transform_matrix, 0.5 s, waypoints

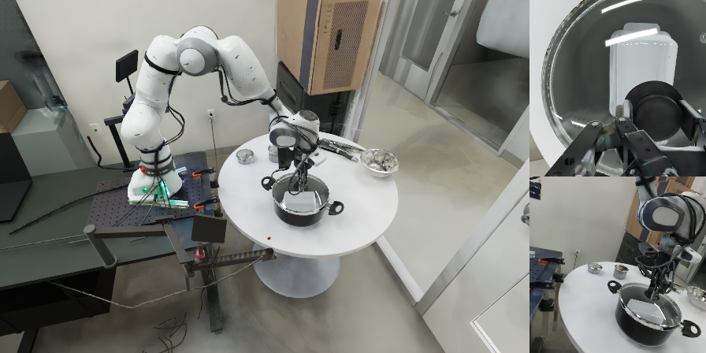R 565 -143 158, 0 0 -100, 24 97 0, 46. Camera 214 -983 1022, 17 72 -67, 97 -22 0
matrix: -0.972 0.236 -0.004 0.565 0.236 0.972 -0.002 -0.143 0.003 -0.003 -1.000 0.158; gripper: 0.046

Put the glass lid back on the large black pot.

matrix: -0.970 0.244 0.000 0.569 0.244 0.970 0.008 -0.143 0.002 0.008 -1.000 0.145; gripper: 0.006
